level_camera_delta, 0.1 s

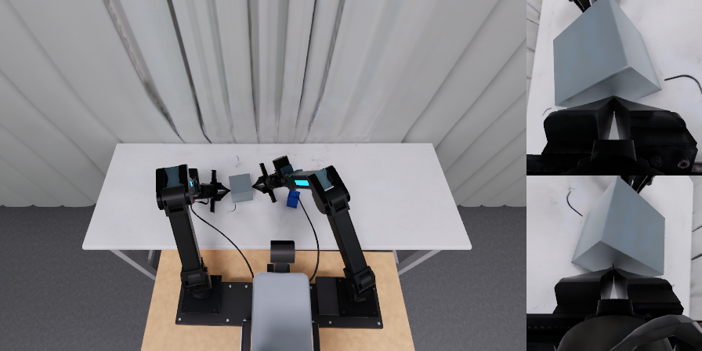R -44 1082 619, -76 63 17, -31 -58 75, 0. L -155 1081 598, 67 63 39, -6 57 -82, 0. Camera 1132, 0 85 53, 100 0 0

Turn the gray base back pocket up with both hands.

R484494487499495504500 L511494495500503495500
